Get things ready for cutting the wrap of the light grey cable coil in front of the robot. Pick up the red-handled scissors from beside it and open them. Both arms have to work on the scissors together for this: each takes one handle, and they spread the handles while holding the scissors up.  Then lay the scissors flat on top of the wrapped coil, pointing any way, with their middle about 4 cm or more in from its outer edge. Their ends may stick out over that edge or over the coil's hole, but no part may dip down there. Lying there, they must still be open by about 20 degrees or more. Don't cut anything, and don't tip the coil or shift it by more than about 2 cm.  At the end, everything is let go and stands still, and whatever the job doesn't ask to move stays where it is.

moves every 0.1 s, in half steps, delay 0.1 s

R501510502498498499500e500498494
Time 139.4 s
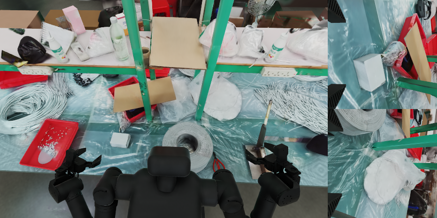C557 R617749355474558577595500532108e595763257 L394788364534559573591499459108e422765251

R500534506492494494500e499490482
R494570510484490488500e498480461
R484602511481484484500e495470443
R471626508480480487500e494458431
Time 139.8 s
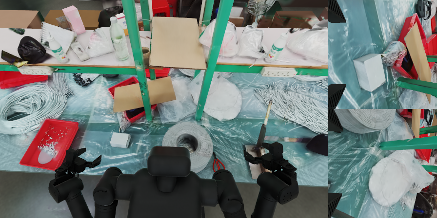C557 R617760357475565571592493539108e595759251 L394788364534559573591499459108e422765251

R456640499481480491500e493448427
R441644487486480495500e492440424
R428640472490484503500e490432426
R426630458492492510500e492428432
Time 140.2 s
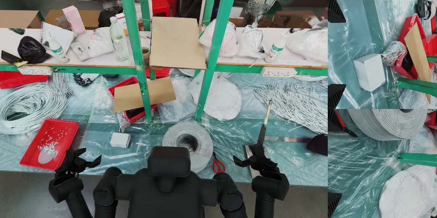C557 R607787358470571563586491551108e594748237 L394788364534559573591499459108e422765251

R431610451495498514500e492430442
R442588447495502514500e494438454
R456564452495506512500e493450467
R472538466498504507500e496468478
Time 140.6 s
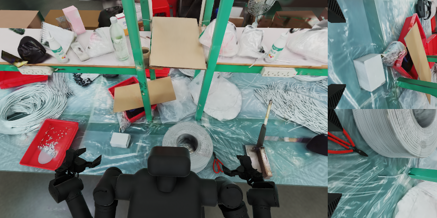C557 R596804350465569563587498549108e592738228 L394788364534559573591499459108e422765251

R487518483e497484490
R496508493
hold
hold
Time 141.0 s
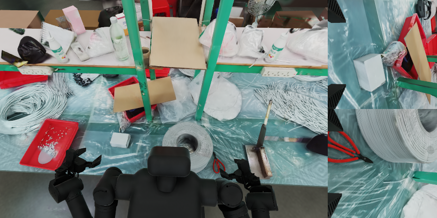C557 R594806348465569563587500549108e592735226 L394788364534559573591499459108e422765251

hold
R498506501498500501460
R497510503498500501460
R497512503500500500460
R497512503500500500460 Le483482484
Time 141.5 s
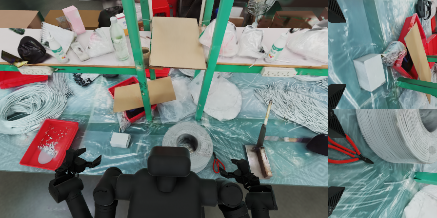C557 R593808348464569563587500549074e593735227 L394788364534559573591499459108e421765251

R499510504500500500460 Le480476481
R499508504500500500460e514496505 L501506496
R499508504500500500469e514494505 L502502499
R496508501500500500482
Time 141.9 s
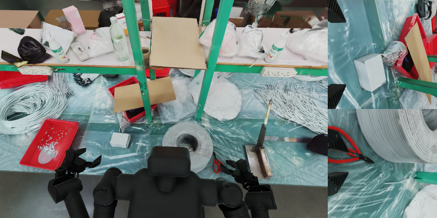C557 R593809349465569563587500549028e594735227 L394788363534560573591499459108e419762249

R497510503500500500492 Le481476482
R496512507 Le476472480
R498512507 L499504496
R499510504
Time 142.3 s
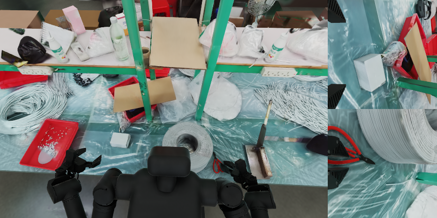C557 R592811350464569563587500549020e594736228 L394788363534560573591499459108e417760247

R501508502
R501506502 Le482478486
R501504502500500500480 Le484478486
R502500501499500498480 L499502496
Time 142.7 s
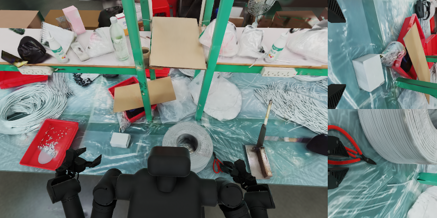C557 R592812350464569563587500549014e594736229 L394788364534560573591499459108e416759246

R502500501499500498486
R500500500500500500492
R502500499500500500492
R502500499500500500492
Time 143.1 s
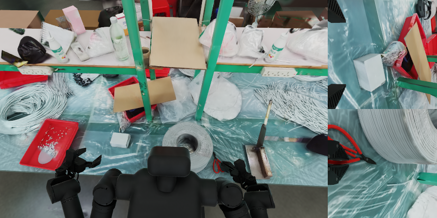C557 R592812350465569563587500549008e595736229 L394788364534559573591498459108e416758246

R505496503 L504500507501502502460
R508490506502498501492 L508500514503504503460
R511480511505496503492 L513500517504506505460
R512474513507494504492 L512500520504506505460e484490500
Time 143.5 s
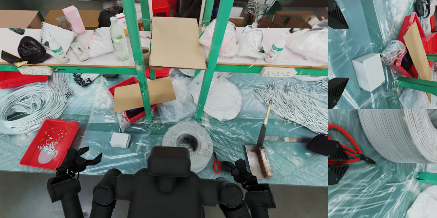C557 R594811350463569563586501550008e595736229 L395788366534559573590501457074e414757246

R509480510507496502492 L511498516503504503460e482486496
R511482509505496503492 L512502513503504503471
R509476510506494507492 L515502519505506505483
R512470513510494506492 L519502524505506505493
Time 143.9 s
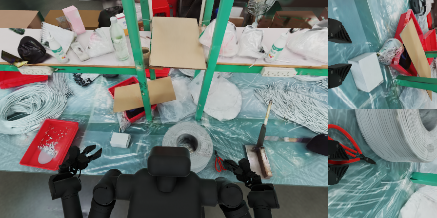C557 R595807352458565564584501554008e597737230 L398788369535558574589506454036e411756246

R511470511509494504492 L518500526505506505500e479494508
R508478508505494503492 L516498521504506505500e478490504
R509478510505494503492 L514500513501506504500
R509474510507494504492 L514496515503506503500
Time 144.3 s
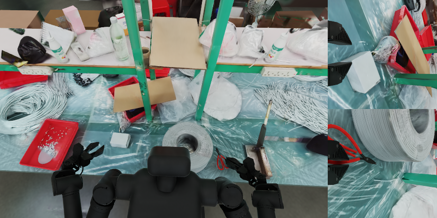C557 R597802353454561565582501557008e598737231 L401788373535558574587510451034e409756248

R509474510507494504492 L515492519505506505500
R508478508507496504492 L513492517505504505500
R506478509507496504492 L514492515503504503500
R506480507505496503492 L512492513503504503500e486494504
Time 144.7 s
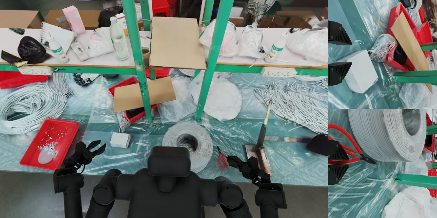C557 R599798355450556566580501560008e599738232 L403787376536557574585514448034e407756249

R506482507505496503492 L509492512
R506478507505496505492 L513488511503504503500
R508474508507494504492 L516482514503506503500
R509468510509492504492 L517478516505506505500
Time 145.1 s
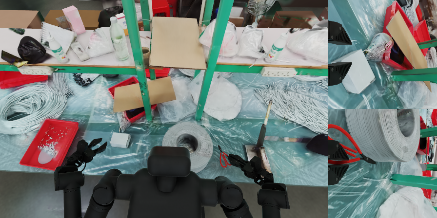C557 R600794355446553566578501563008e600738234 L405784379537556574583517447034e405755250

R509468510508494506492 L517476516505506505500
R509474510507494504492 L514480515505504503500
R506486507 L509488510
R501494504 L503496503
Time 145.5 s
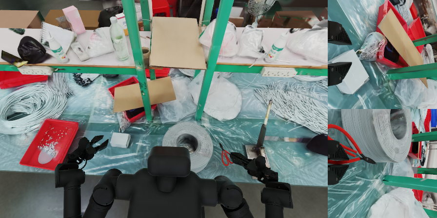C557 R601790357442549565575500566008e602739235 L407781381537555575581520445034e404755252

R499496502
R498496501
R498496501
R498496501
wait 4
R494492510e505500503
R483476536505498505492e519500516
R465454568511496509492e541498535
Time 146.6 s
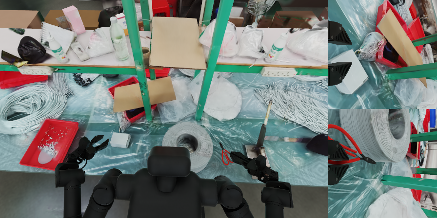C557 R600787360441547566575500566008e605739238 L407781381537555575581520445034e404756252

R444438592512494513492e556496553
R423422606512490515492e569490570
R403414609511488518492e577482585
R385416602505486517492e578472597
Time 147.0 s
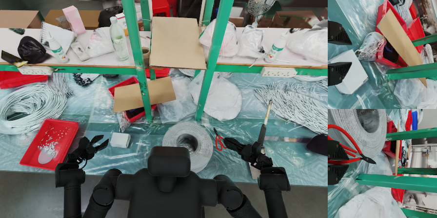C557 R586771381434533568572503569008e617736251 L407781381537555575581520445034e404756252

R372426587496486516492e575460608
R365438568491486511492e568446614
R365460545483486505492e559434617
R374484524477486498492e546426616
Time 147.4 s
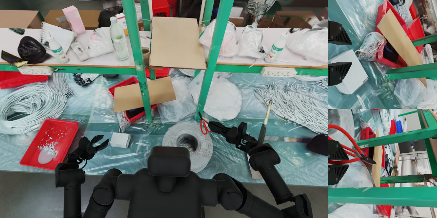C557 R561758396426530560566515574008e630726272 L407781381537555575581520445034e404756252

R389506503475488490492e534418609
R409524487473490485492e521414598
R431538475472494481492e509416587
R455542471475496478492e501424572
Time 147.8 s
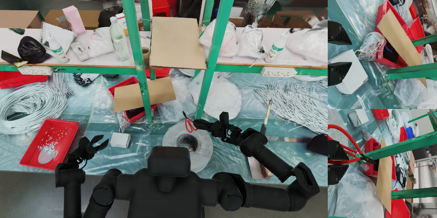C557 R542762396427547550564524573008e635711291 L407781381537555575581520445034e404756252

R470542467479496477492e497436557
R484536471483498482492e495450541
R496518485491500488492e496466522
R501508496498500494492e498486509
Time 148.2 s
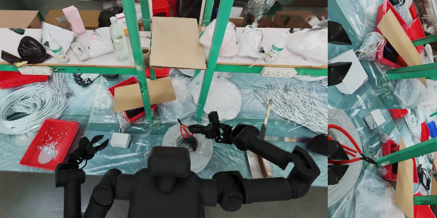C557 R538768391433560542567525570008e635701300 L407781381537555575581520445034e404756252

R501506498
hold
hold
hold
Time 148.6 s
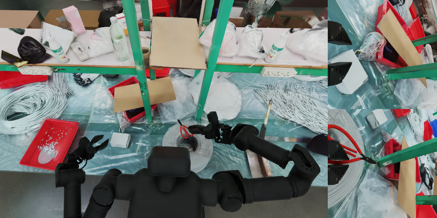C557 R538769390433561542567525570008e635699301 L407781381537555575581520445034e404756253

L507500504501502502500e499502504
L524498518507506504500e501510512
L549496534515514508500e504522524
L578492549522522511500e508534537
L607484558528530513500e511540549
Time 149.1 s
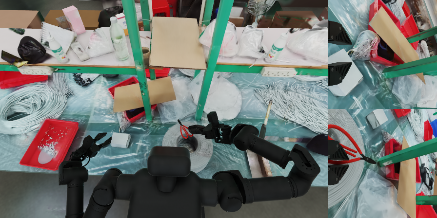C557 R538769390433561542567524570008e635699301 L416779388540550577574531441034e405760257

L635476561534536518500e514544558
L661468558539540521500e517546568
L687458546545546521500e519544576
L704454527548552522500e520540580
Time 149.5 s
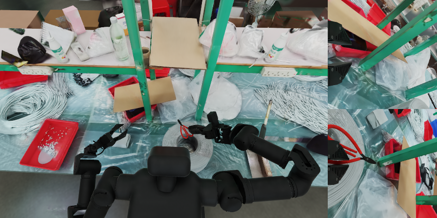C557 R538769390433561542567524570008e635699301 L447773399555536576549559436034e408768269

L713456504549556526500e521536583
L715458481551558528500e521530585
L706464458551556528500e520522582
L690478438547554529500e519516576
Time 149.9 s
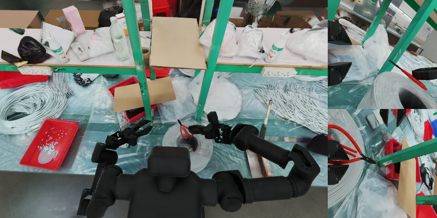C557 R538769390433561542567524570008e635699301 L489764397576524560510587452034e412774285

L666490426544552525500e519512569
L637500423539548522500e516506560
L606510432531538521500e514504550
L574512445523528516500e510502537
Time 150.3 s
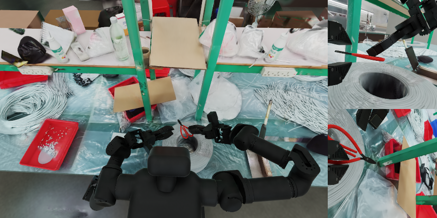C557 R538769390433561542567524570008e635699301 L517764383588525540482596480034e415776297

L544510463513518511500e506500521
L517506485505508505500e501500510
L505506496
L502506499
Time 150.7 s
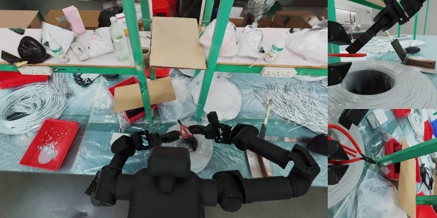C557 R538769390433561542567524570008e635699301 L523764378590526535477597488034e416776301

L501504498
L501504498
L501504498
hold
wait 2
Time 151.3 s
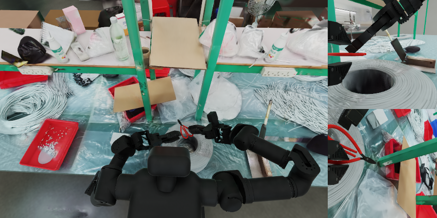C557 R538769390433561542567524570008e635699301 L523765378590526535476596488034e416776301

L511506503
L521510507
L519506507
L517504508501500498492
L522504511501500498492
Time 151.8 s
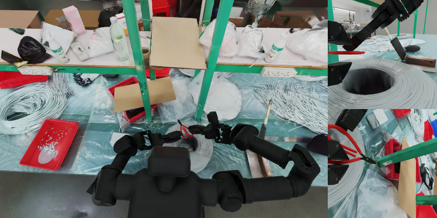C557 R538769390433561542567524570008e635699301 L526767380590526535477597489032e418777302

L518504505500500500488
L511500503500500500491
L503498503500500500474
L501498504500498500477
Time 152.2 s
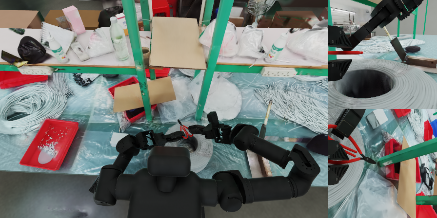C557 R538769390433561542567524570008e635699301 L529767380590526535477597489015e420777303

L501498502500498500486
L501500502500500500494
L498500501500500500494
L500500500500500500494
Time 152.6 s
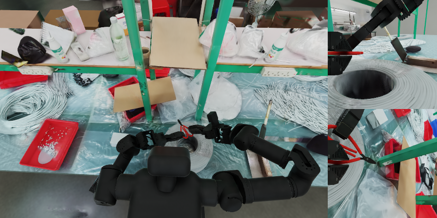C557 R538769391433561542567524570008e635699302 L529767380590526535477597489007e420777304

R501500502500494500492 L496498501498504499494
R503500503502490501492 L492498500498510499494
R505502509505484503492 L486496502498518499493
R505504511505478503492 L484496500495522497493
R508506514505476503492 L483496505495524497493
